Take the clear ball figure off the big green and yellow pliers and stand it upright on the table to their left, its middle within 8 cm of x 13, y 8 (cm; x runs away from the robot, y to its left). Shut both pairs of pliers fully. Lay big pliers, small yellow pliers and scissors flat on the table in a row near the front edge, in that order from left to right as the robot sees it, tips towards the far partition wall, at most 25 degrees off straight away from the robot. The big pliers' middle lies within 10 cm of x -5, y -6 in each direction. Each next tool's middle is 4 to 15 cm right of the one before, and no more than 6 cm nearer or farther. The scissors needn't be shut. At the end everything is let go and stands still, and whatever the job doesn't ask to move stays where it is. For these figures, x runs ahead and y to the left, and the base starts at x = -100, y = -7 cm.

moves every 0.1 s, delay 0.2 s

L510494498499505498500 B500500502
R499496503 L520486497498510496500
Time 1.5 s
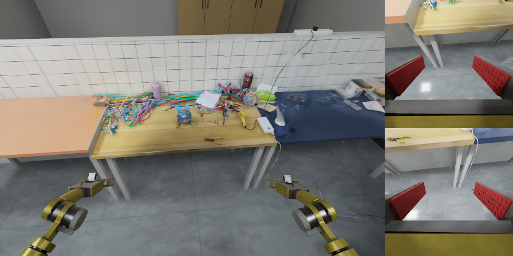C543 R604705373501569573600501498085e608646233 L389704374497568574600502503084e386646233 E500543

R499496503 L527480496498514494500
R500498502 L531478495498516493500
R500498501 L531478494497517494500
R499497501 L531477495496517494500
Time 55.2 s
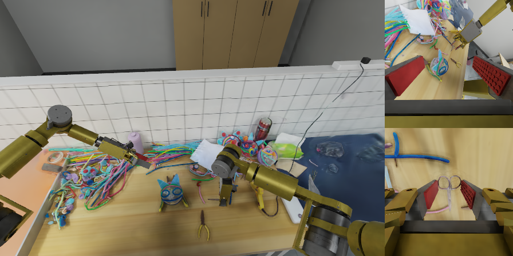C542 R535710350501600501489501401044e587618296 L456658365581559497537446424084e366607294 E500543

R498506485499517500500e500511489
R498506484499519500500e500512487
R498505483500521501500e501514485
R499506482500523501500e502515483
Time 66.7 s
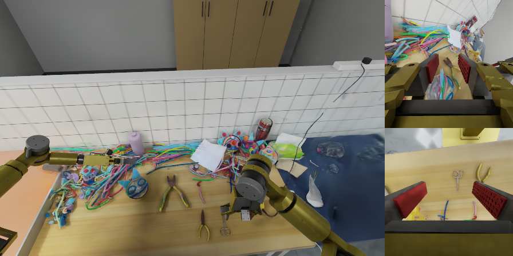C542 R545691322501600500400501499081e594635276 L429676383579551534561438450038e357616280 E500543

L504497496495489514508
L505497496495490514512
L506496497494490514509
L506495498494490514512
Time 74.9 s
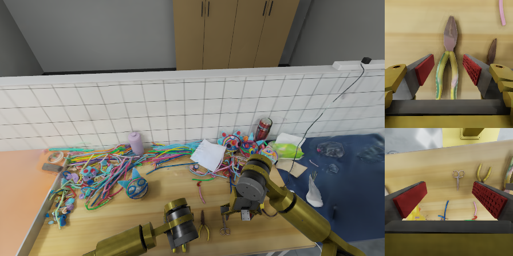C542 R545691322501600500400501499081e594635276 L485710328497597526599500511056e424635266 E500543

L481461500500500499514
L483467501500500500517e496501501
L486473501500500500511
L493485500500500500507
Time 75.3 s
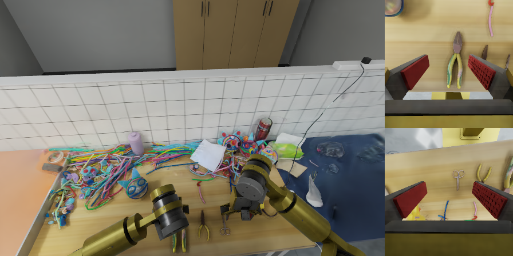C542 R545691322501600500400501499081e594635276 L478693328497597525599500511074e421635267 E500543

L499496500
hold
hold
hold
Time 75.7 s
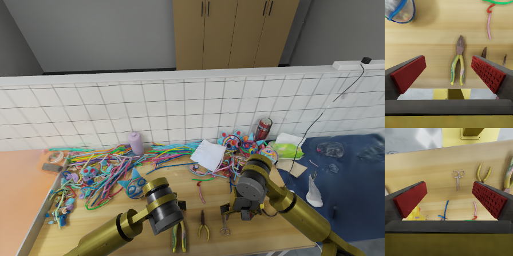C542 R545691322501600500400501499081e594635276 L475688328497597525599500511081e421635267 E500543

hold
hold
hold
hold
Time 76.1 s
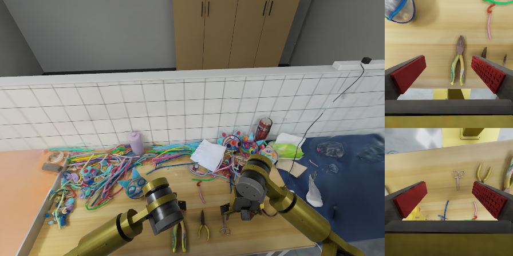C542 R545691322501600500400501499081e594635276 L475688328497597525599500511081e421635267 E500543

hold
hold
hold
hold
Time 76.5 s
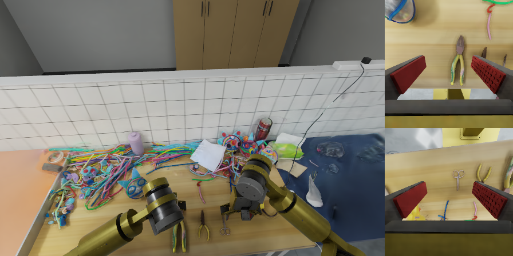C542 R545691322501600500400501499081e594635276 L475688328497597525599500511081e421635267 E500543

hold
hold
hold
hold
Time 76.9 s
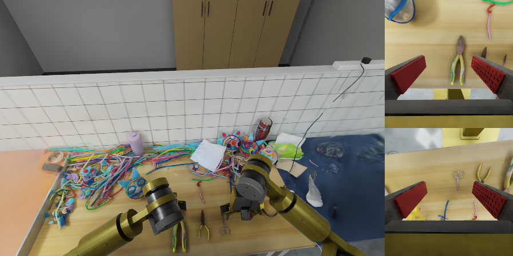C542 R545691322501600500400501499081e594635276 L475688328497597525599500511081e421635267 E500543

done
